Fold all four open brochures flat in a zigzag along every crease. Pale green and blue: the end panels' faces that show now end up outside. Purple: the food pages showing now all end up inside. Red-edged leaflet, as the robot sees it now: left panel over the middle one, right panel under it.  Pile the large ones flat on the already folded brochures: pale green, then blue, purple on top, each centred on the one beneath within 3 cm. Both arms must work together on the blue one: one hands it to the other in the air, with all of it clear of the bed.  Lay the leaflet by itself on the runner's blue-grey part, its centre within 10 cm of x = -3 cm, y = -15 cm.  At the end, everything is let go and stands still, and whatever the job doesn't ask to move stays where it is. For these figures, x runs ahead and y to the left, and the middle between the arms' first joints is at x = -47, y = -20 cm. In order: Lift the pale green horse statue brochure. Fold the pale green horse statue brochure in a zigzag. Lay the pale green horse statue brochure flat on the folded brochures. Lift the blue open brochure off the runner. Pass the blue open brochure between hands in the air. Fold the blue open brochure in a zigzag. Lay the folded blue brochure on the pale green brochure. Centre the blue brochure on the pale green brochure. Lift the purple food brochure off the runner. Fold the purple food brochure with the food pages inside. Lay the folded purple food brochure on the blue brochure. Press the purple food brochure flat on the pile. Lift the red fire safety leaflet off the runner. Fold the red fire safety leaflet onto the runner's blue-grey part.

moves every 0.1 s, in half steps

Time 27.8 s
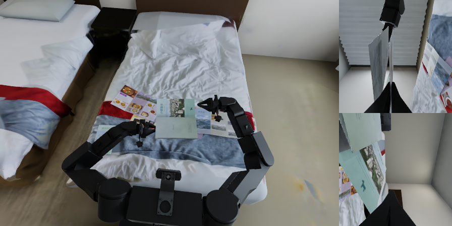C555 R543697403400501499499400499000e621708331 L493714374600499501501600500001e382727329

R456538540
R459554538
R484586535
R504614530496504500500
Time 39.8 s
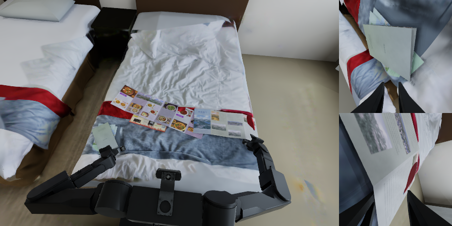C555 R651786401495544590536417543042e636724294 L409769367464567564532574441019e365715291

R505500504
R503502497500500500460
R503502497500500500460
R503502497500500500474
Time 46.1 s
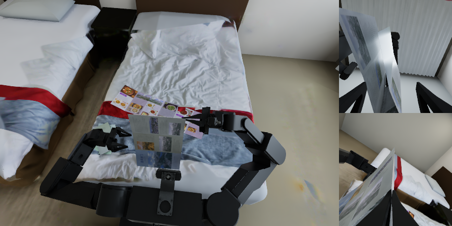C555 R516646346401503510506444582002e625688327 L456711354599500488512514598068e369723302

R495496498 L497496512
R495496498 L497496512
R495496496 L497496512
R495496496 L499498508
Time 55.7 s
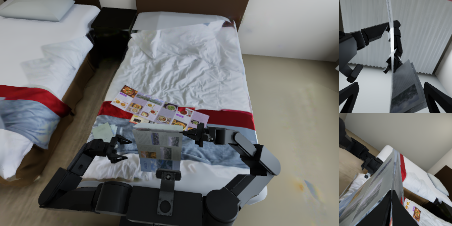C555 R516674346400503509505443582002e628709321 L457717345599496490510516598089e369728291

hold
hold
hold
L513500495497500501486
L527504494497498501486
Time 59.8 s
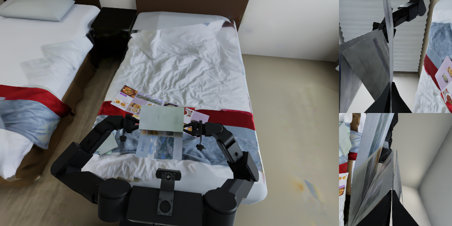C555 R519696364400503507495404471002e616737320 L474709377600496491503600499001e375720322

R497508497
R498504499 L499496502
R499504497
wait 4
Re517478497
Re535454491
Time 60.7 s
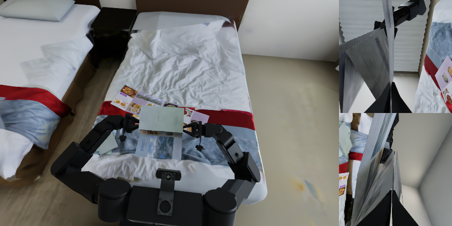C555 R519697364400503507495404472001e618736319 L474709377600496492504600498001e375719322

Re541436492
R501496503e527450499
R500498504
R500496504
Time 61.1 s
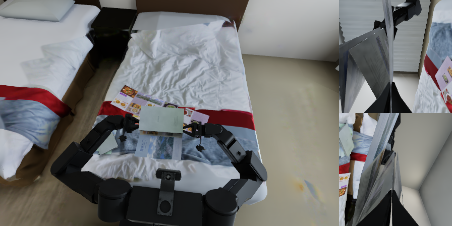C555 R519697363400505506494404471001e622730319 L474709377600496492504600498001e375719322

R500496504
R501498503
hold
R501498503
R501496503
R501496503
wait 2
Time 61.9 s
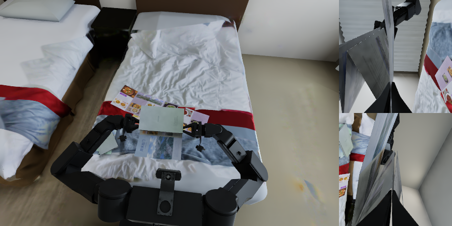C555 R519697363400504506495404472001e623729319 L474709377600496492504600498001e375719322

R501498503500500500514
R501498503500500500513
R503498503499502502510
R506490507
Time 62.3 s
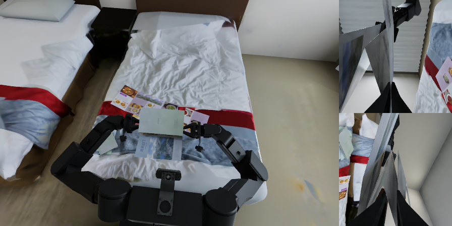C555 R518698363400504505495404473013e623729319 L475708377600496491504600499001e375719322

R506494505 L498504504
R506494505 L498504504
R523496503 L498502504
R538496499 L498502505
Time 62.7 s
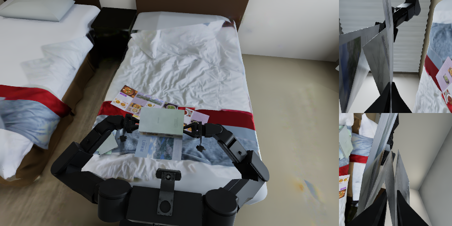C555 R520697363400504505495404472013e624727317 L475708377600496491504600499001e375720322

R556498483494504499500 L498502504
R563496467488504501500
R531498420476504500494
R490494375464502502494
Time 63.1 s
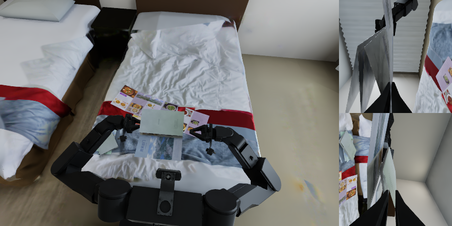C555 R530694355401502510497400490007e632724306 L475708377599496491504600499001e375720322

R454500368476496500491
R443512393484496497500
R434524431492492499500
R426532454503490499500
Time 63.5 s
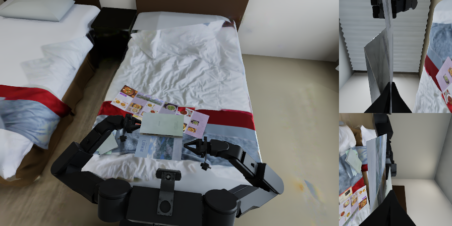C555 R521697341401504512496400502000e633724303 L475708377599496491504600499001e375720322

R446564463501492503500
R478594457502492501500
R496620479492494499500
R500610504494496499500
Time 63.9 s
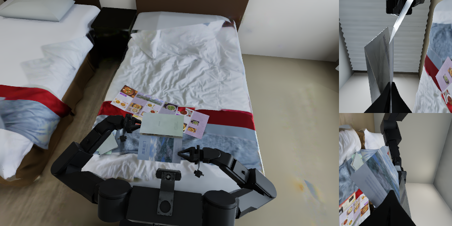C555 R517713337400503507497400498000e629736300 L475708377599496491504600499001e375720322

R503594543
R508586576491502500500
R506558599495504502500
R506540610495504502500
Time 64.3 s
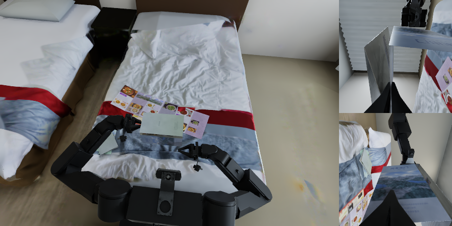C555 R519728351400503507497400501000e625741300 L475708377600496491504600499001e375720322

R504506614
R503478615
R501462590
R498460569
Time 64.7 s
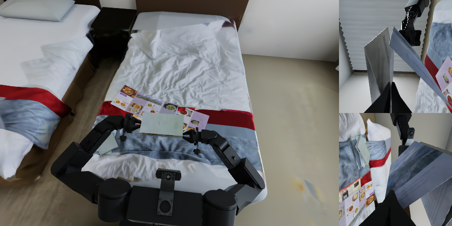C555 R520723370400504508496400501000e621740312 L475708377600496491504600499001e375720322

R495460541
R492456532
R492464518
R492472514
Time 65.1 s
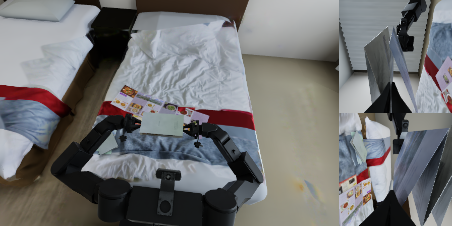C555 R520717376400504508496400501000e619736318 L475708377600496491504600499001e375720322

R493484506
R492490503
R492494499
R492494499
R492494499
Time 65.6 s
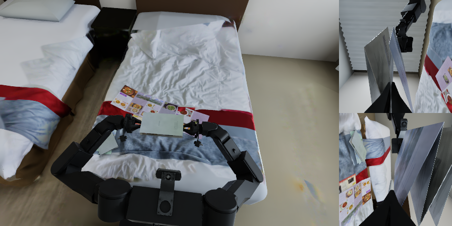C555 R520716377400504508496400501000e619736318 L475708377600496491504600499001e375720322

R492494499
R494496499
hold
hold
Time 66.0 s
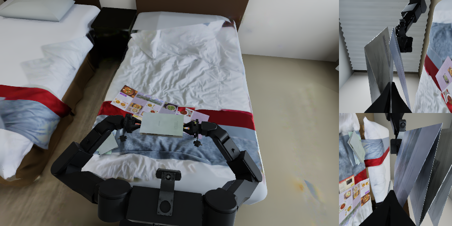C555 R519715376400503508497400501000e618736319 L475708377600496491504600499001e375720322

hold
R518500499
R537498497
R572500495
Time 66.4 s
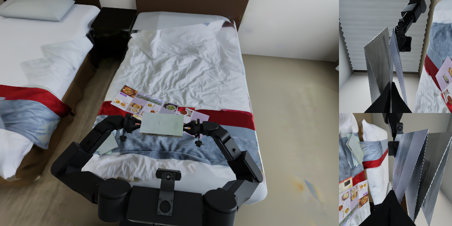C555 R523713375400501505499400500000e620735317 L475708377600496491504600499001e375719322

R601500495495504496500
R618488487486506492500 L486512502500486500499
R619472474483504490500 L472524503501470503499
R613462472485504489500 L455548497498456505499
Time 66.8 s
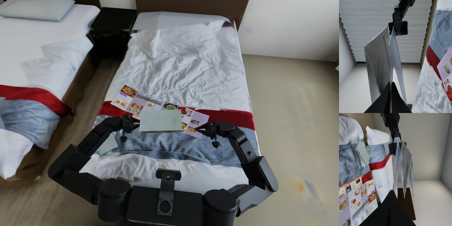C555 R543709370400505504495401511000e631726305 L471710380600494508505600501001e373718317

R604456474485504489500 L451556496496448505499
R576466481490504493500 L454560495494446504499
R557478490494506493500 L458558496497446503499
R529494493495502496500 L460556497497446503499
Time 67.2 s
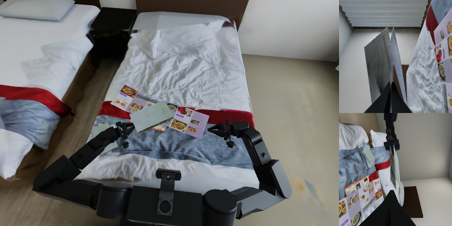C555 R556703367400509504492402518000e637718298 L460719384586495551504600503001e367713304

R515496500 L460556497495448502499
R508500501 L460554495495448502499
R506500501 L459554495495448502499
R505502498 L460552487493452501499
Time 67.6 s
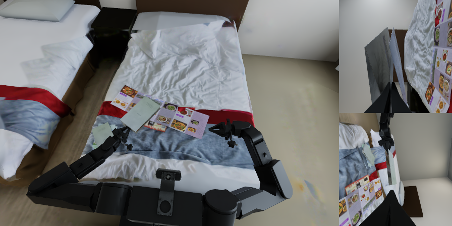C555 R557703367401509504492402518000e637717297 L450729386556496582502600503001e365712299

R505502498 L456552485493452501499
R505502498 L455552478490454502499
L453554472487454501499
L452554465487456501499
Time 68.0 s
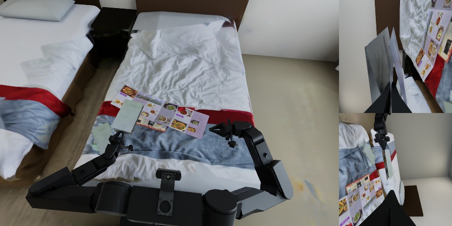C555 R558703367401510504491402518000e638716297 L437738384521502598499600499001e365714296

L451554463485458500499
L447556461482460501499
L444550459483460499499
L442550459484458497499
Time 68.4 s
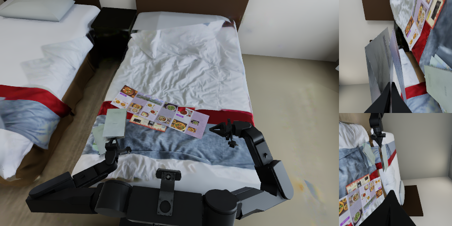C555 R558703367401510505491402518000e638716296 L423748378487511599501599489001e366717293

L443552457482458496499
L447552461483460494499
L450546465486464496499
L459540475489470495499
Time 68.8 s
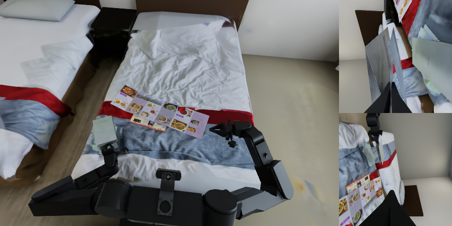C555 R558703367401510505491402518000e638716296 L413755371461521590509598481001e367722290

L465536480490476498499
L476524489494486499499
L490516493496496500499e502510486
L494510495e501506487
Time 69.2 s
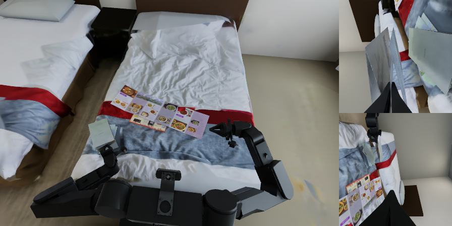C555 R558703367401510505491402518000e638716296 L410758370454523586512597481001e367724289

L495512491
L495510491
L494510493
L495506496
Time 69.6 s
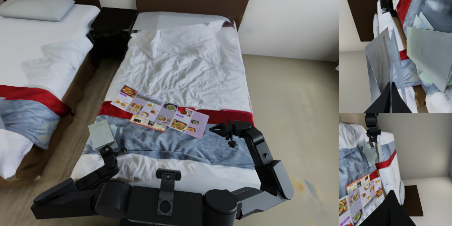C555 R558703367401510505491402518000e638716296 L409759370454524586512597479001e368725288

L496504498
L498504499
hold
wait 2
L492524512495500498499
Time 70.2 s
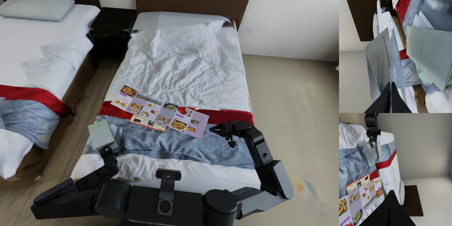C555 R558703367401510505491402518000e638716296 L409760370454525585512597478001e368725288

L488550523491498496499
L480560530489496495499
L485562533490498493499
L492546518484498493514e508518506
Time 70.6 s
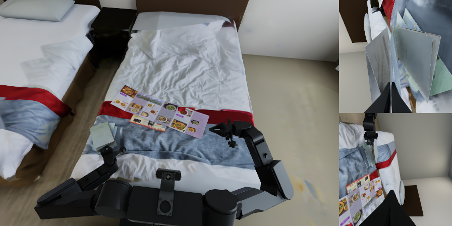C555 R558703367401510505491402518000e638716296 L406772374455535582516594469003e369729288

L502544501473498486505
L510524498475500482500
L508512501475500482500
L510508502476502485500
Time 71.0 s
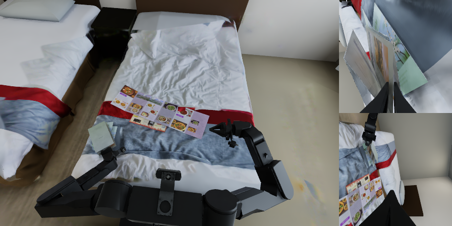C555 R558703367401510505491402518000e638716296 L406780372459557571528582450007e369728289

L512514499476502485500
L512516497478502486505
L514522493478504486505
L511518496483502490500
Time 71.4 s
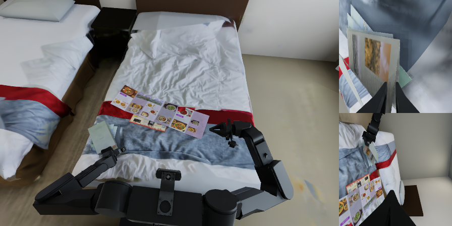C555 R558703367401510505491402518000e638716296 L408784370467573560535568436012e368725291

L501504507493500497500
L501496512499500497507
L501496507500500500507
L501494507
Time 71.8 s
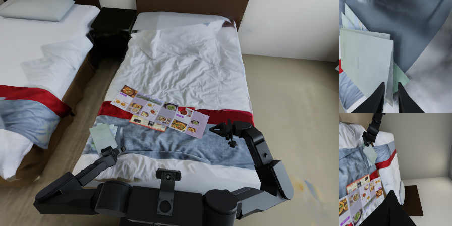C555 R558703367401510505491402518000e638716296 L408785370467575558536566435018e368725292

L503494508
L503496508
L504496506
L507486494
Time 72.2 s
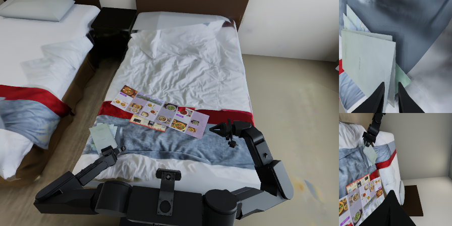C555 R558703367401510505491402518000e638716296 L408784371467575558536567435018e368724292

L512476483
L518460480
L521452477504504500500
L514436482514504504500
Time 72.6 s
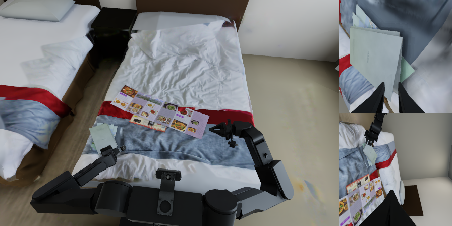C555 R558703367401510505491402518000e638716296 L409777368465573559536569437018e367721292

L512422488518504508500
L512446492513504506500
L514480493504506500500
L506500492
